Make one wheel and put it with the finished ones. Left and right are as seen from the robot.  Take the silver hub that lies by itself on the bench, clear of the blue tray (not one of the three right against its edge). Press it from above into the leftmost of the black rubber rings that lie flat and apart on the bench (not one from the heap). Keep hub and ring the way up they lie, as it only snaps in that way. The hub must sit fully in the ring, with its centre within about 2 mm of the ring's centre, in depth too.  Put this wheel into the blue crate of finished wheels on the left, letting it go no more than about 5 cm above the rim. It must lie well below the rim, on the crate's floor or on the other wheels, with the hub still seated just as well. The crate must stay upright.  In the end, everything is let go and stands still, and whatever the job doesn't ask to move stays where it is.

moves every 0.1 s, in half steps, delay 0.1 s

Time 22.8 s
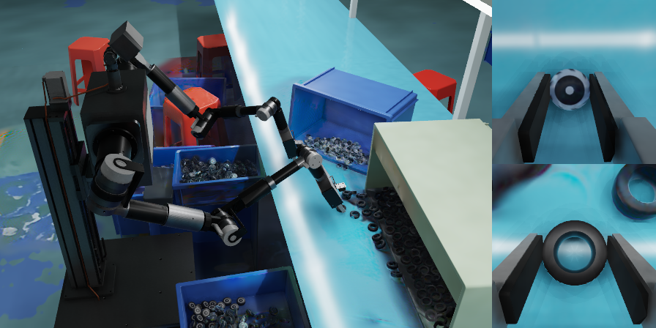C534 R588790604552585508514500401035e480758551 L552791676533594505513501401021e462759719

R500500500500500500482 L500500500500500500490
R492486499 L498494500
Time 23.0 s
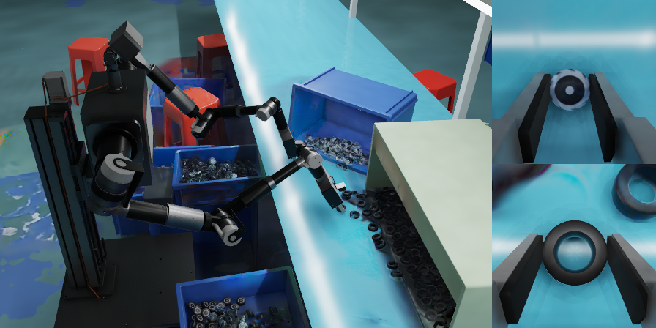C534 R588790604552585508514500401034e480758551 L552791676533594505513501401021e462759719

R484470500 L498488500
R467462518 L498478498
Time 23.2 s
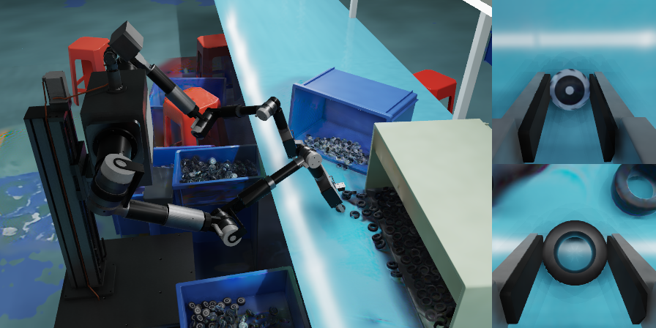C534 R587789604552585508514500401034e480758551 L552791676533594505513501401021e462759719

R449462533500496498490 L497470495
R430478555500478498490 L495464493
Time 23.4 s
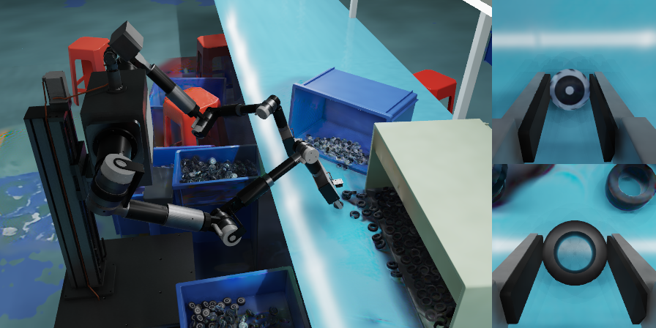C534 R584785605553585507514500401034e479759551 L552788677533594506513501401021e463758719

R417494573500464500490 L491464491
R415502577500460500490 L489468488
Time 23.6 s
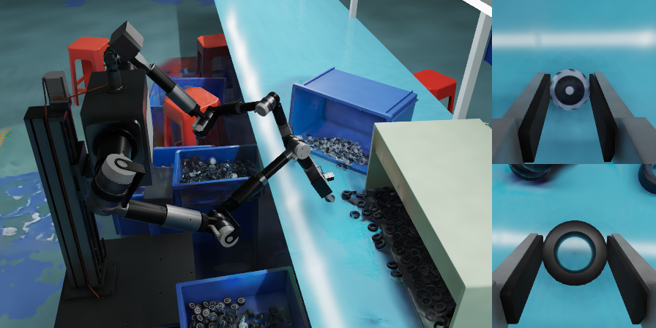C534 R576783611552584513524500403034e476762552 L551785676533594506513502401021e464757718

R415502575500460500490e481524491 L487472488
R431512559500472500490e489518488 L487478488
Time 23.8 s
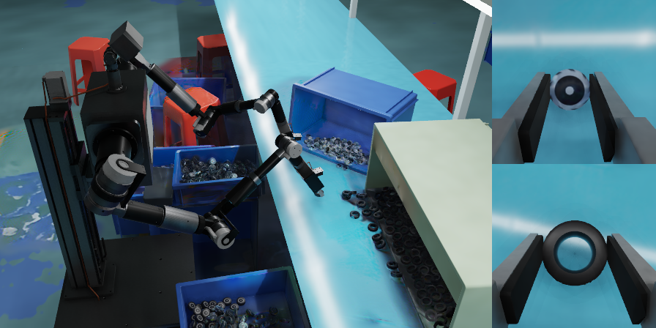C534 R566783620549585521539500408034e473765553 L550781675533594506513501401021e464756717

R452520542500486500490 L487484488
R473528522 L487488490e505492507
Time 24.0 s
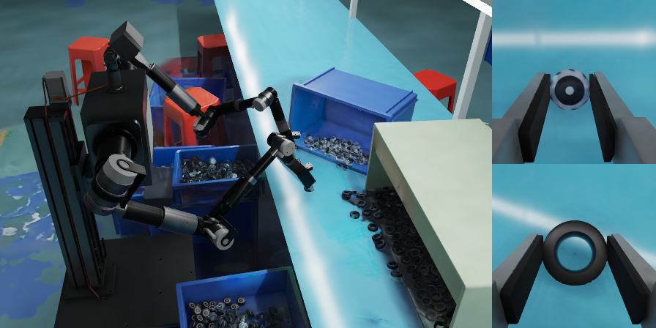C534 R560784626547585525547500412034e472767552 L548779674533594506513501401021e465755717

R488530511 L489490490e505490509
R495526503e504506482 L493490495
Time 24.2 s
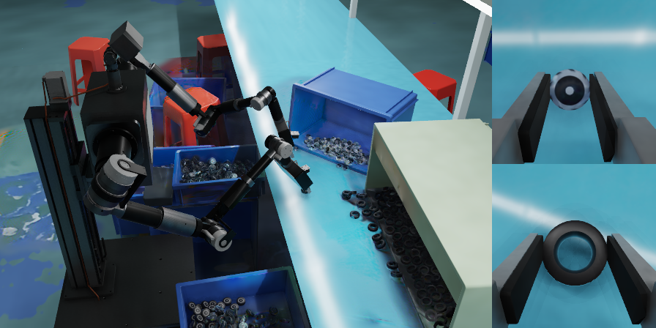C534 R558787627547585525548500412034e470768552 L547778672533594505513501401021e465755717

R498520502e511504477 L495492495
R503512496 L498496498
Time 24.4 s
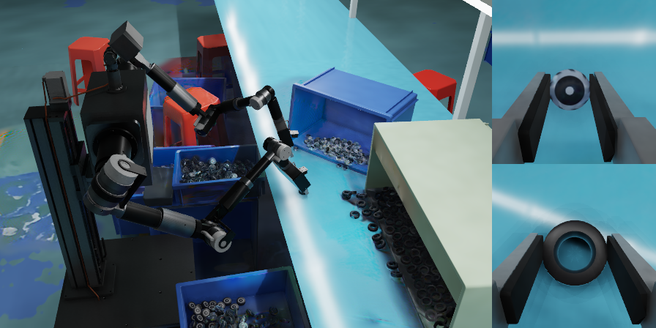C534 R556790629546585526549501413034e470769550 L546777672533594505514501401021e465754717

hold
hold
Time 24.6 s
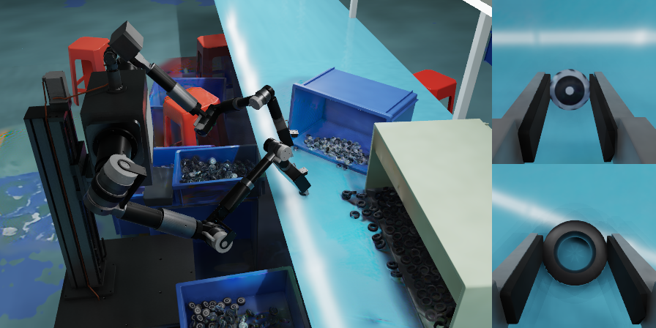C534 R556790629546585526548501413034e471769550 L546777672533594505513501401021e466754717

hold
hold
R500498500500500500523
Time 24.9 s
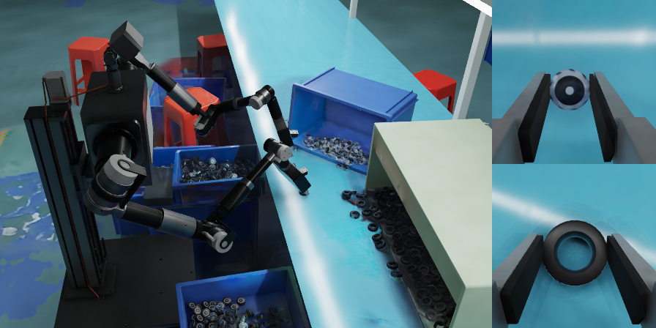C534 R556790629546585526548501413034e471769550 L546777672533594505513501401021e466754717

R500496500500500500523
R497480495500500500508 L502500484
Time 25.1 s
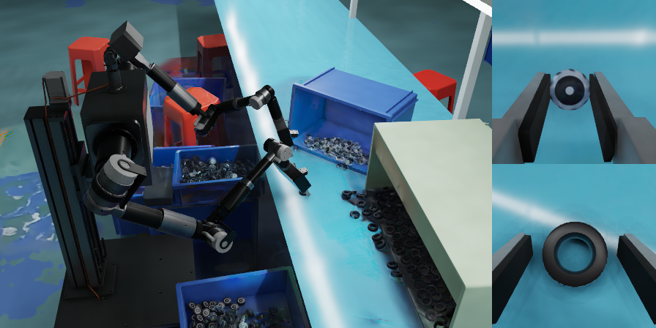C534 R557790629546585526548501413052e471769550 L546777672533594505513501401021e466754717

R493466493 L505498466500504500490
R492450471e522492475 L509494437500512500490
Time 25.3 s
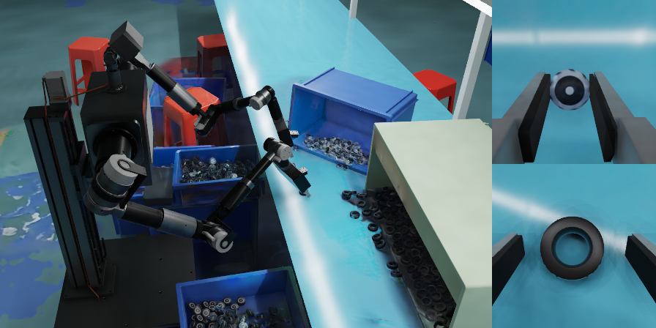C534 R556789628546585526548500412057e471769549 L546777670533594505513501401021e466753716

R489442448e526494461 L514492415500516500490
R494448410 L516490395500522500490e526456455
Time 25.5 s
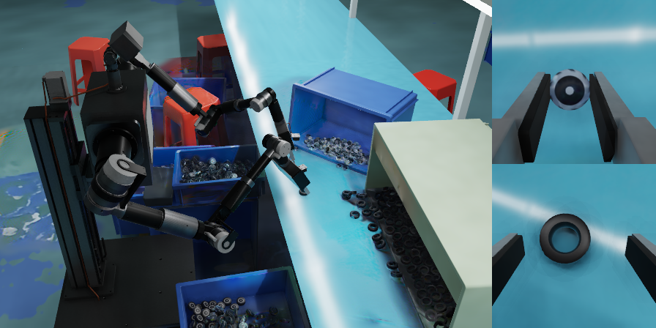C534 R555783624546585526548500412057e473768547 L548776663533594504509501400021e468751712

R489460386 L518490385500526500490e529448453
R492470370 L519490390500522498490
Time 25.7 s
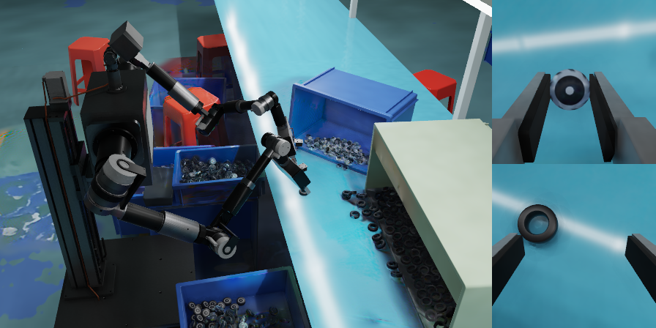C534 R554777614546585526548500413057e475769540 L549776651533594500500500400021e470747707

R492476366 L517492391500518500490
R493478378 L512504415500510500490
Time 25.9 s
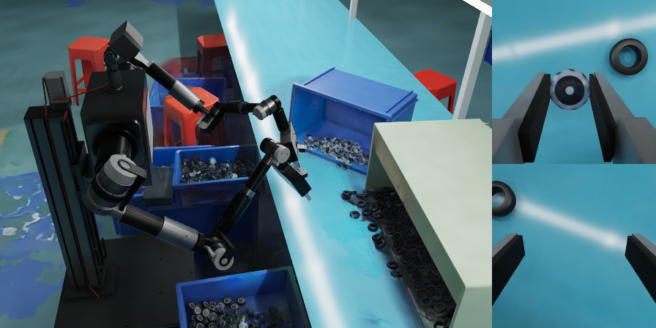C534 R553774601546585526548500412057e475771532 L552775640533594498492500400021e472743701

R495482392 L509516437
R496488427 L505526466e506484487
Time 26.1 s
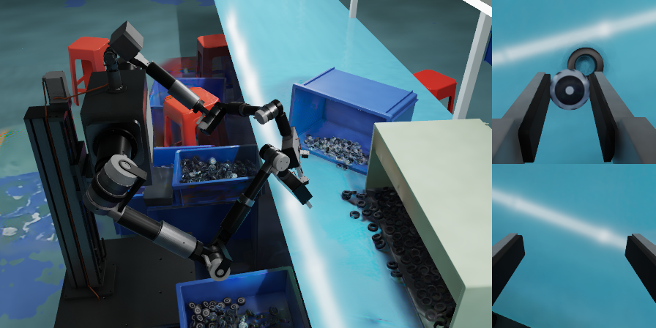C534 R552772588546585526548501412057e475773524 L553775631534594497489500401021e473739695

R499492451 L500530486e505492505
R499496478 L502524502
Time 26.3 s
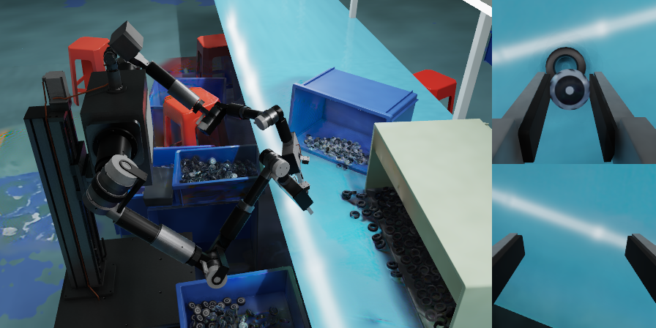C534 R552771581547585526547500412057e475773520 L553778628533594496489500401021e474739694

R499498496 L500520502
L500510500
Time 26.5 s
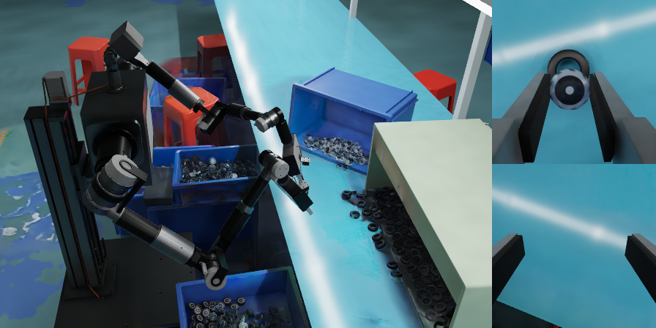C534 R551771580547585526548500412057e474773519 L553780628534594496489500401021e474739695

hold
hold
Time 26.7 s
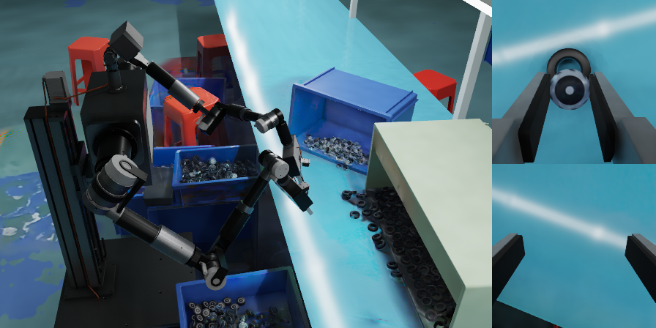C534 R551771580547585526548500412057e474773519 L553781628534594497489500401021e473739695

hold
L506504499
L516508500
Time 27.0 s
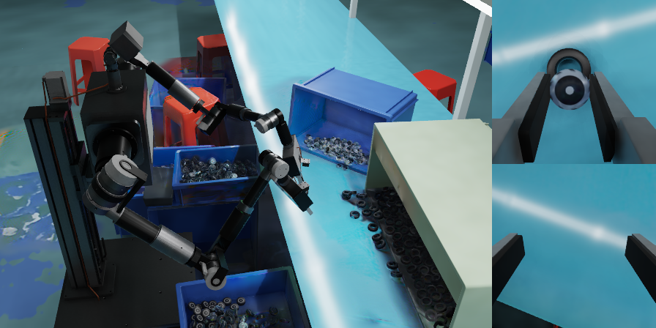C534 R551771580547585526548500412057e474773519 L554781628534594497489500401021e473739695

L514512502
L508516499
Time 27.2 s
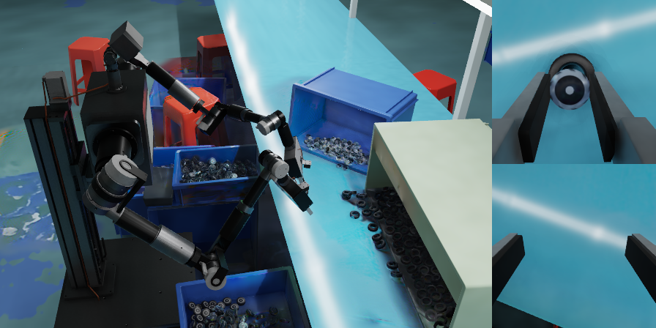C534 R551771580547585526548500412057e474773519 L555783628533594497489501401021e473739694

L504520501
L500520500
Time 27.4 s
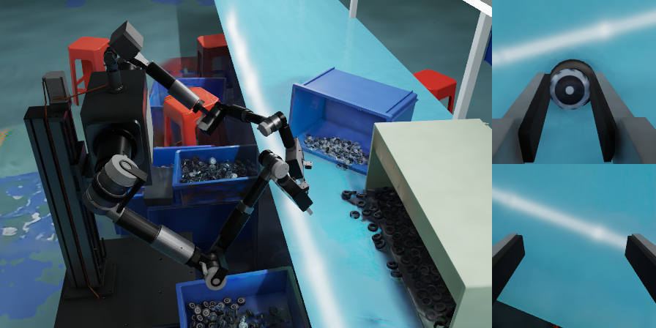C534 R551771580547585526548500412057e474773519 L556784628534594497489500401021e473739694

L498518500
L498518500
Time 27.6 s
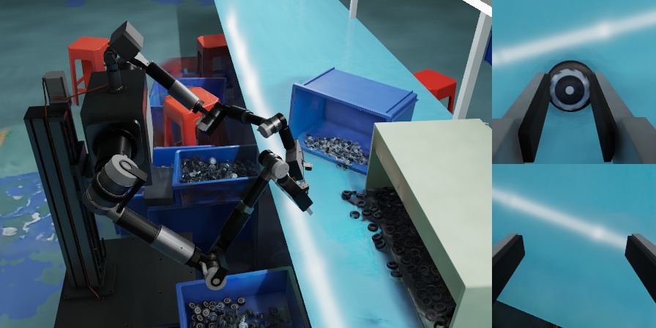C534 R551771580547585526548500412057e474773519 L556786628534594497489500401021e473740694

L500514500
L500508500
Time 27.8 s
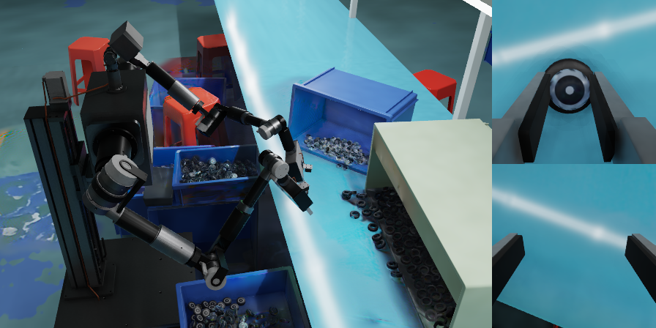C534 R551771580547585526548500412057e474773519 L556788628534594496489500401021e473740694

hold
hold
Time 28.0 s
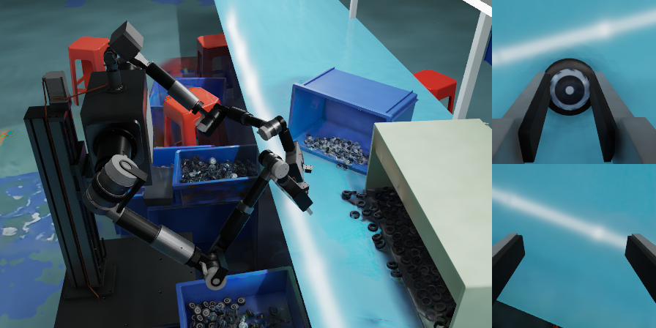C534 R551771580547585526548500412057e474773519 L556788628534594497489500401021e473741694

hold
hold
L500500500500500500514
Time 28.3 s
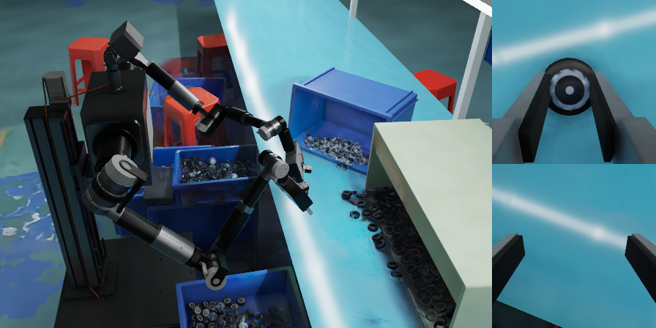C534 R551771580547585526548500412057e474773519 L556788628534594497489500401021e473741694

L500496500500500500511
L500490500
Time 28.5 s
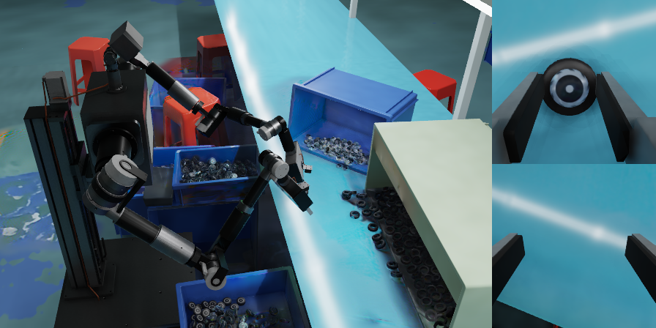C534 R551771580547585526548500412057e474773519 L556788628534594497489500401033e473741694

L502486500
L506484499
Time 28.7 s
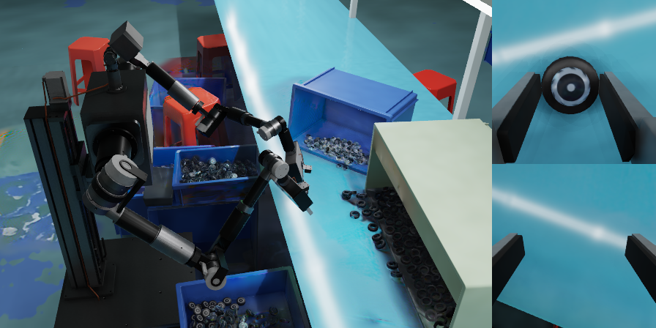C534 R551771580547585526548500412057e474773519 L556788628534594497489501401032e473740694

L508482499
L504490501
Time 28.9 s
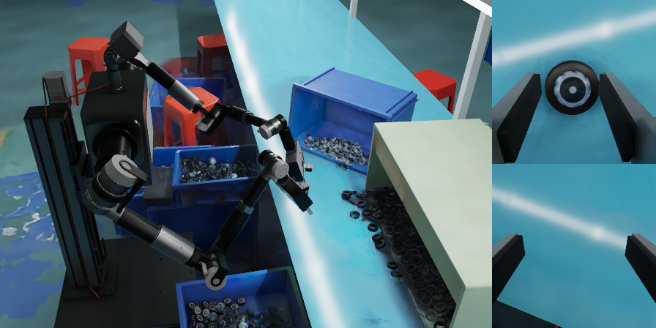C534 R551771580547585526548500412057e474773519 L557786628534594497489501401032e473739694

L502496500
hold
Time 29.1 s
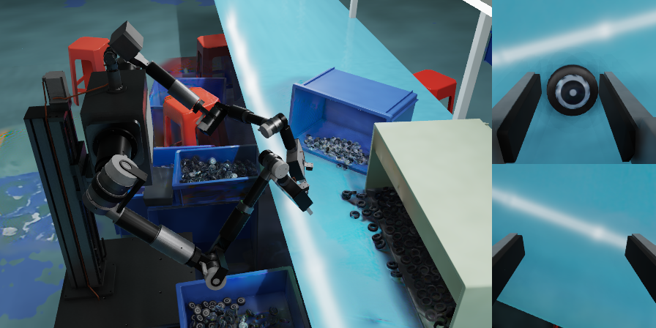C534 R551771580547585526548500412057e474773519 L557786628534594497489501401032e473739694

hold
L500502500500500500476
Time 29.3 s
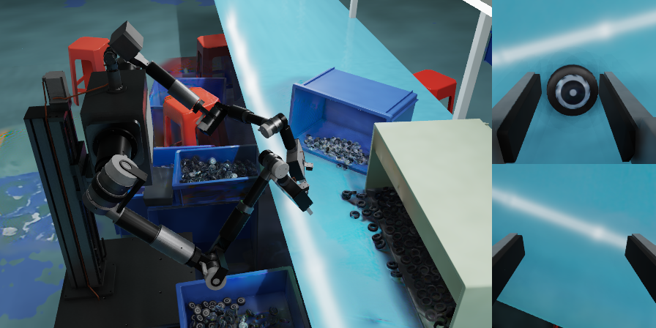C534 R551771580547585526548500412057e474773519 L557786628534594497489501401032e473739694

L500504500500500500476
L500510500500500500493
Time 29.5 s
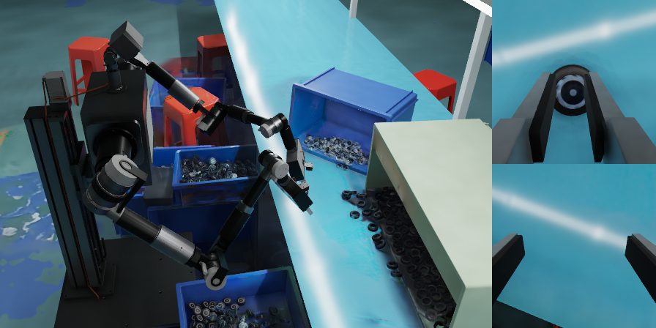C534 R551771580547585526548500412057e474773519 L557786628534594497489501401012e473739694

L502514500
L500516500
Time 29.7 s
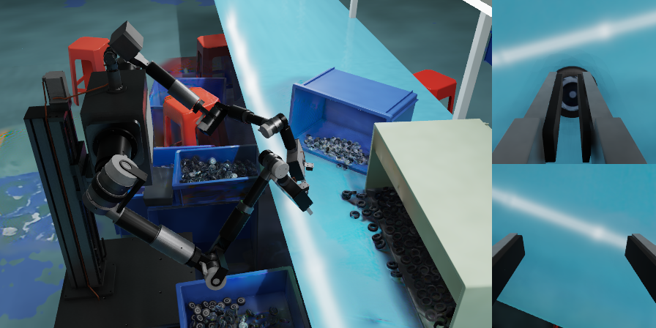C534 R551771580547585526548500412057e474773519 L557786628534594497489501401008e473739694

L500518500
L500516500
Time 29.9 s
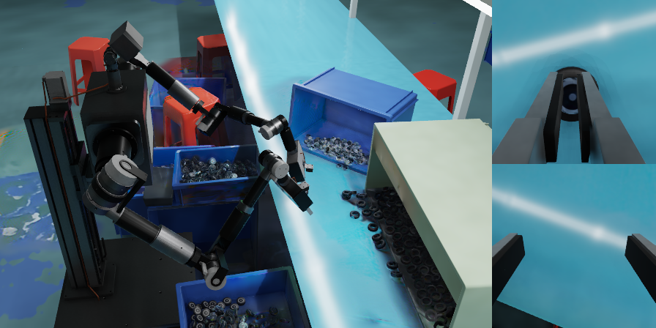C534 R551771580547585526548500412057e474773519 L557787628534594497489500401007e473739693

L500516502
L500508500
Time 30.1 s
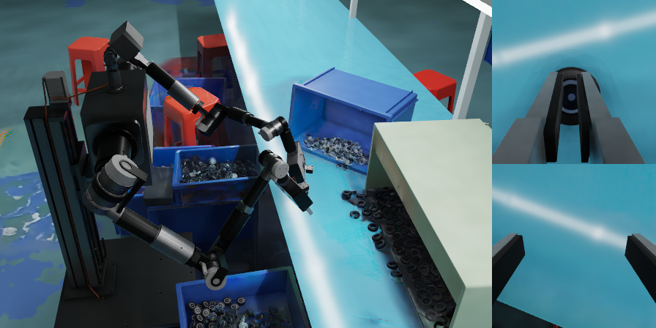C534 R551771580547585526548500412057e474773519 L558789628534594497489500401007e473740693

hold
hold
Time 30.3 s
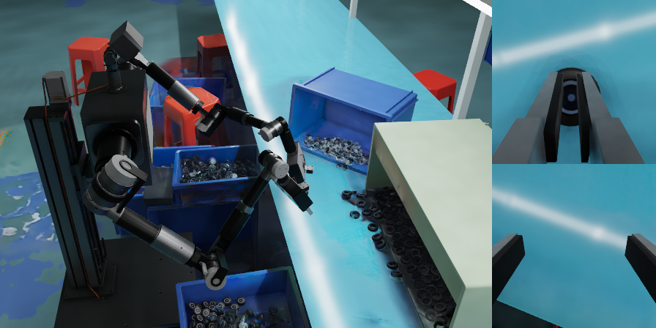C534 R551771580547585526548500412057e474773519 L558789628534594497489500401007e473740693

L498504502
hold
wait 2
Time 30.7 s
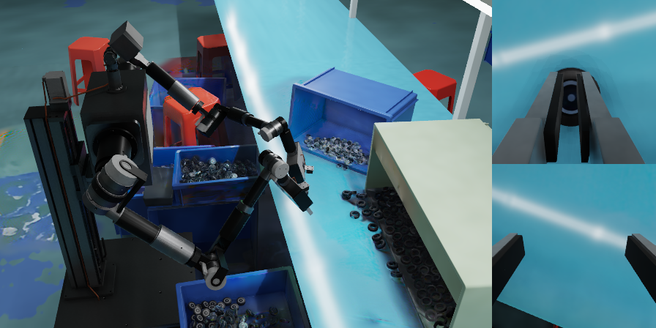C534 R551771580547585526548500412057e474773519 L558789628535594497489500401007e473740694

L498494500500500500540
L496486499500500502540
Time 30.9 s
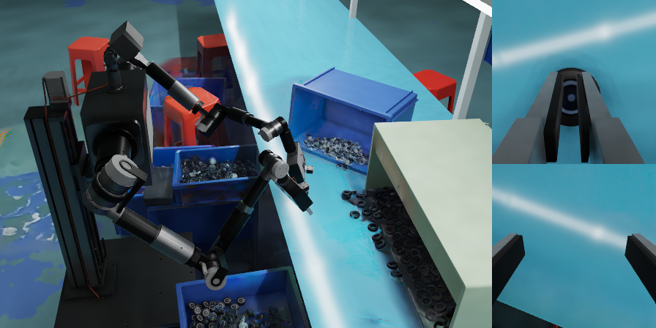C534 R551771580547585526548500412057e474773519 L558789628535594497489501401018e473740694

L496488499500500502519
L496492501
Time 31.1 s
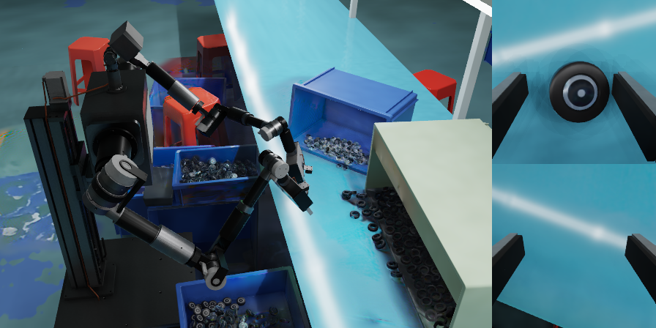C534 R551771580547585526548500412057e474773519 L557789628533594497489501401047e473740694

hold
L500502500
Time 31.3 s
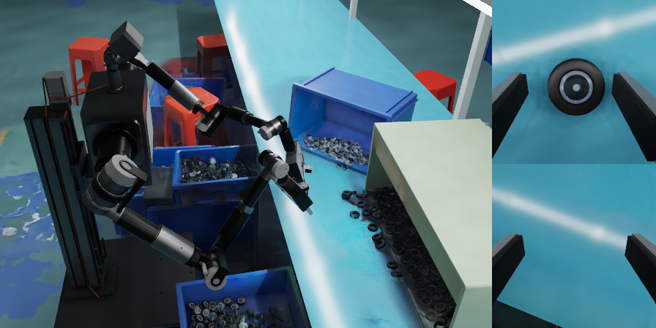C534 R551771580547585526548500412057e474773519 L556788628533594497489501401047e473740694

L500510500
L500516500
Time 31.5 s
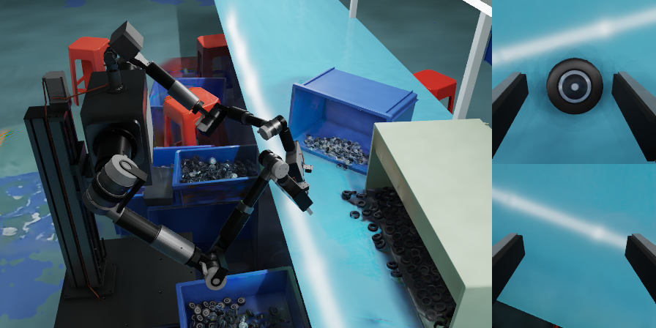C534 R551771580547585526548500412057e474773519 L556788628533594497488501401047e473740694

L500516500
L498514500
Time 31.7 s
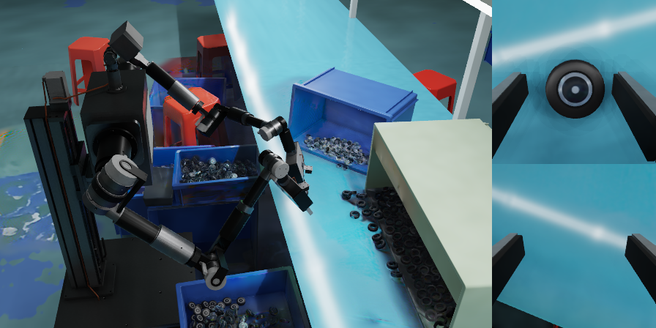C534 R551771580547585526548500412057e474773519 L556789628533594496489500401047e473741694

L500508500
hold
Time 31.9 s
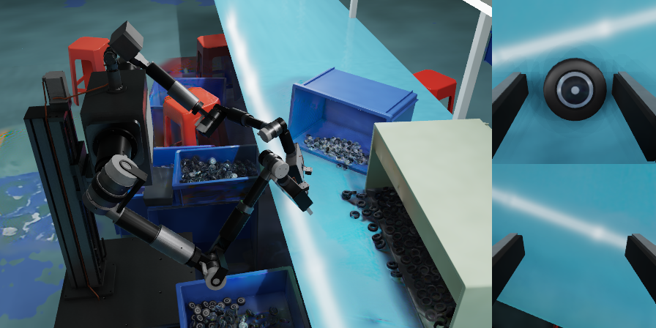C534 R551771580547585526548500412057e474773519 L556790628533594496489500401047e472741694

hold
hold
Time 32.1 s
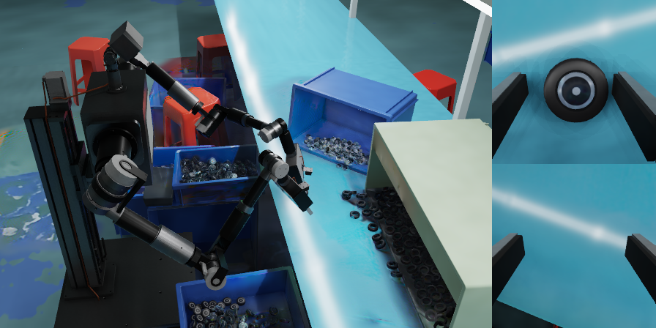C534 R551771580547585526548500412057e474773519 L556791628533594497489500401047e472741694

hold
L500500500500500500469
L498500500500500500469
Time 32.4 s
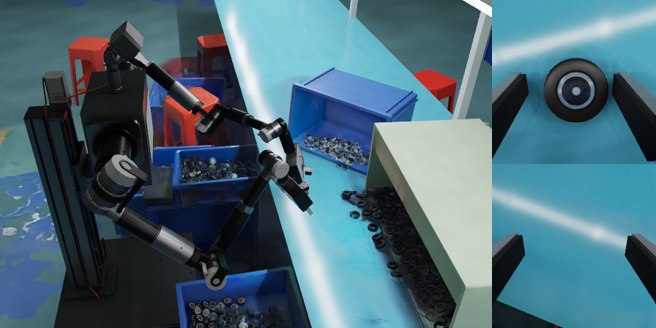C534 R551771580547585526548500412057e474773519 L556791628533594497489500401041e472741694

L500500500500500500482
L500500500500500500483
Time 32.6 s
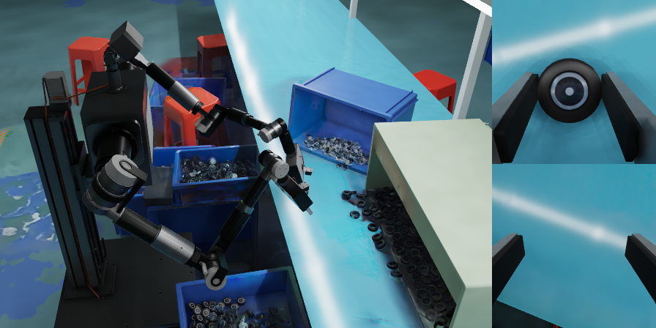C534 R551771580547585526548500412057e474773519 L556791628533594496489500401034e472741694

L500500500500500500484
hold
L495482503
L491464507
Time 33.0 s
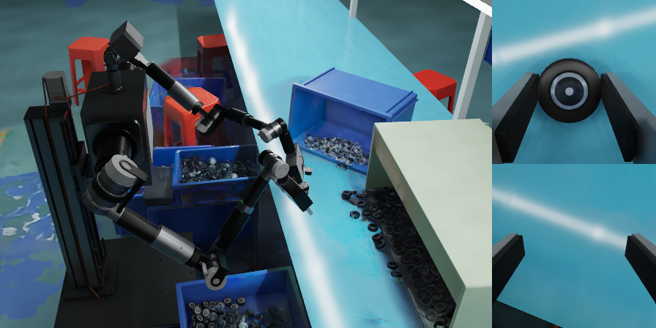C534 R551771580547585526548500412057e474773519 L556790628533594497489500401033e472741694

L472448528
L453440548
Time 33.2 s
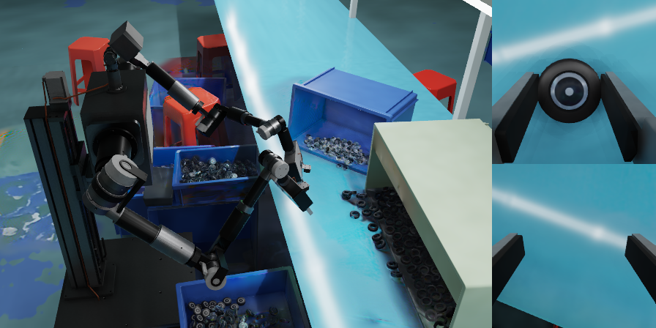C534 R551771580547585526548500412057e474773519 L553784630533594497488501401033e473741697

L431460575499498504490
L416484595501496510490
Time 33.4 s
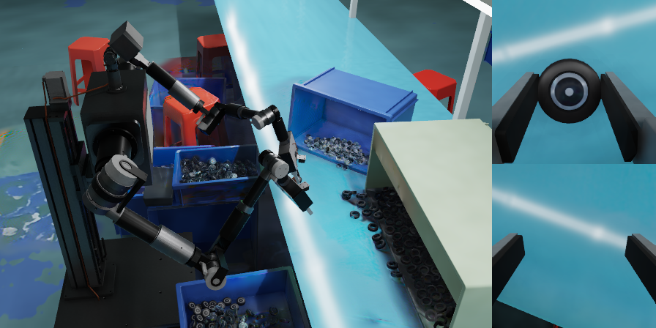C534 R551771580547585526548500412057e474773519 L548780636533594497489501401033e472743702

L409502605502494514490
L409510603502494516490
